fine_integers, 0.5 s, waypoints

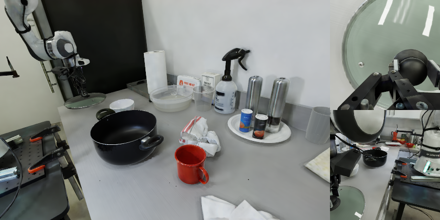R 392 399 105, 0 1 -100, -26 96 1, 45. Camera 248 -681 409, 51 74 -44, 80 -60 -9
39173,39928,10477,4177,-31104,-115,4499

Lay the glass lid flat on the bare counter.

39424,41701,7238,4149,-31127,-62,535
